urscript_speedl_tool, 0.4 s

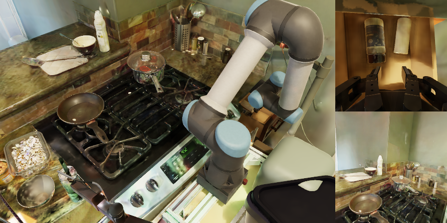R 504 937 1005, 1 94 34, 71 -25 66, 38. Camera 1052, 0 69 72, 100 0 0

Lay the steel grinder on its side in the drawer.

speedl(in_tool([0.012, 0.004, -0.029, -0.02, -0.06, -0.28]), a=5)
rq_move(141)
